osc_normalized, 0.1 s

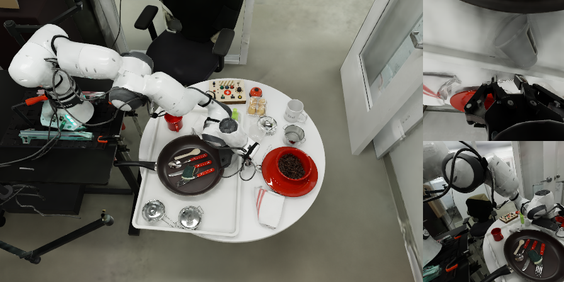R 774 -124 14, 35 5 -93, -13 99 0, 52. Camera 593 -792 1284, 0 52 -85, 100 0 0

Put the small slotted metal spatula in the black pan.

[-0.017, -0.034, 0.010, -0.006, 0.051, -0.040, -0.18]
